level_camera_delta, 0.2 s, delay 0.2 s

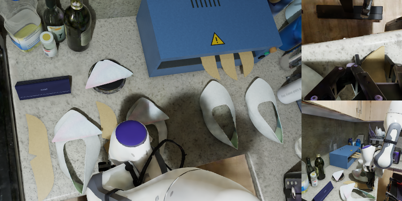R 109 932 30, 5 97 -22, -100 3 -9, 41. Camera 953, 21 94 28, 98 -22 0

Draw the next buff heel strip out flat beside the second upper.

R501502496500502499460
